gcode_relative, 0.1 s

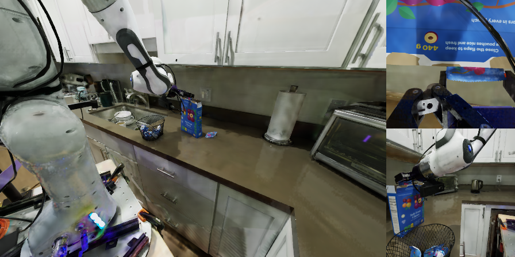R 620 184 268, 94 -13 -31, 13 99 -3, 73. Camera 49 -421 448, 63 63 -45, 71 -70 1

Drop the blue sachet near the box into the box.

G91 G1 X0.0 Y0.0 Z0.0 A0.0 B0.0 C0.0 S87.9
